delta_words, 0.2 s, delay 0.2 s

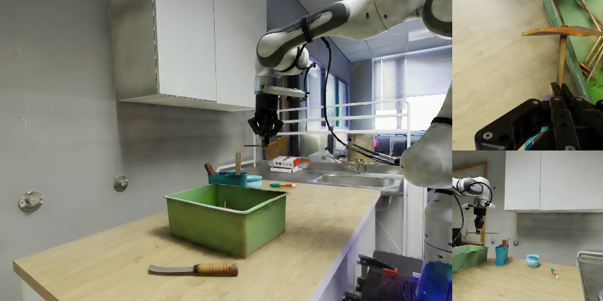R 131 38 871, -7 99 -8, -91 -9 -41, 6. Camera 292, 0 6 100, 100 4 0

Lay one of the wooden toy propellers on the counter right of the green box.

R right 47 up 5 away 40 cw 17 tipleft 1 close 6
